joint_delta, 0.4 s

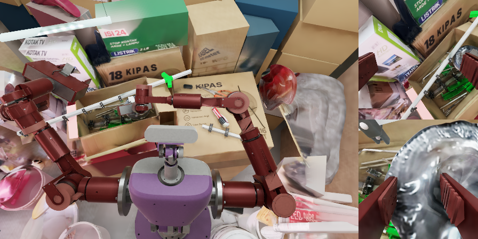R joints 52 116 -11 -63 92 57 76, 451 247 122, 50 39 -77, 40 -90 -19, 39. L joints -58 54 -46 -111 -89 127 -38, 380 376 453, 79 -1 -61, -33 -85 -40, 92. Camera -118 -23 1027, 48 0 -88, 3 -100 1

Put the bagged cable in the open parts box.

R389500541514347524509461
